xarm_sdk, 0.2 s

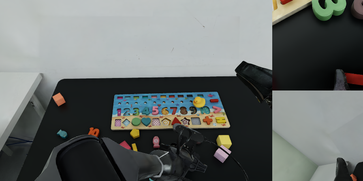R 301 -165 382, 76 64 12, 49 -44 -76, 39. L 306 -98 16, 47 -30 -83, -54 -84 0, 40. Camera 26 40 642, 68 2 -73, -3 -100 -5
right.set_servo_cartesian([301.2, -164.5, 382.0, -81.2, -40.1, -55.2])
right.set_gripper_position(327)
left.set_servo_cartesian([305.7, -97.9, 16.2, -180.0, -34.2, -32.6])
left.set_gripper_position(342)

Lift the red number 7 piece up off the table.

right.set_servo_cartesian([297.5, -161.8, 382.5, -80.9, -39.8, -54.9])
right.set_gripper_position(332)
left.set_servo_cartesian([307.9, -100.3, 36.4, -179.7, -34.4, -33.0])
left.set_gripper_position(0)
